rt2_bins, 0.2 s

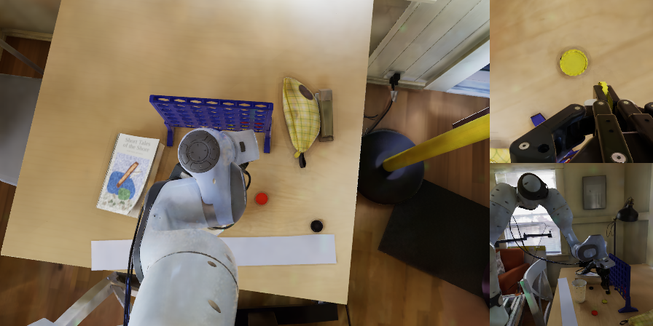R 596 77 56, 17 -10 -98, 59 81 2, 6. Camera 420 41 968, 16 -1 -99, -6 -100 0

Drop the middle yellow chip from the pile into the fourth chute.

0 124 130 152 133 131 100 254
